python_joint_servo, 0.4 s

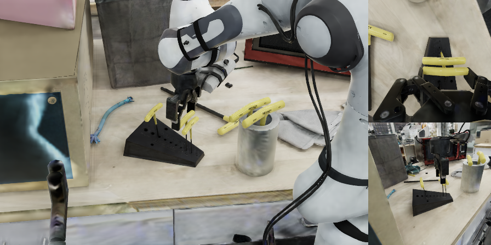R joints 12 0 20 -132 5 131 -27, 427 276 113, -4 4 -100, -81 59 6, 78. Camera -706 421 996, 78 -10 -61, -13 -99 0
arm.servo_j([0.201, 0.004, 0.350, -2.303, 0.083, 2.287, -0.478])
arm.gripper.move(0.078)

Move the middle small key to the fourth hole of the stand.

arm.servo_j([0.227, 0.011, 0.359, -2.177, 0.048, 2.183, -0.418])
arm.gripper.move(0.038)
